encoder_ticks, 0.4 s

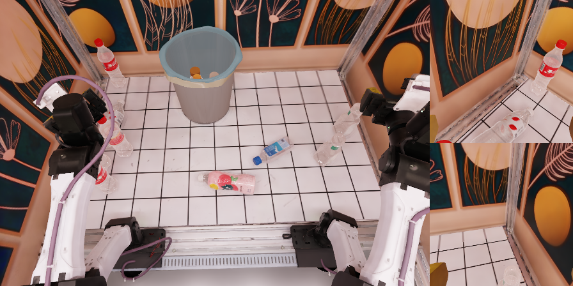R joints -24 45 56 -21 -10 -6, 281 -412 380, 94 -28 -18, -27 -96 7, 82. L joints 5 54 56 -22 -31 -20, 305 414 344, 77 58 -28, 63 -76 17, 89. Camera -107 26 855, 49 1 -87, -2 -100 -2
1770,2560,2688,1806,1940,1985,82,2101,2657,2690,1803,1699,1816,89

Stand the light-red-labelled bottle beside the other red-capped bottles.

1770,2560,2688,1806,1940,1985,82,2103,2658,2709,1810,1702,1832,90
